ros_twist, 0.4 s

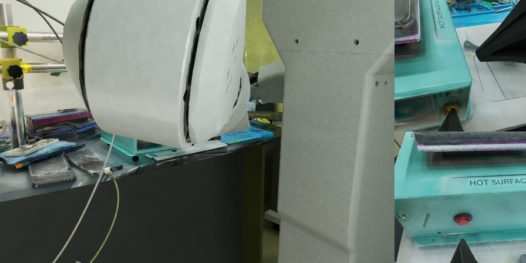R 420 62 50, 7 90 -42, 100 -8 0, 0. L 350 114 52, 89 -19 -42, -21 -98 0, 0. Camera -350 567 273, 79 -56 -25, -58 -82 0

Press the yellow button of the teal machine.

right_twist: {linear: {x: 0.001, y: 0.008, z: -0.001}, angular: {x: 0.00, y: 0.00, z: 0.00}}
right_gripper: {position: 0.000}
left_twist: {linear: {x: -0.025, y: 0.003, z: 0.001}, angular: {x: 0.01, y: 0.01, z: -0.01}}
left_gripper: {position: 0.020}
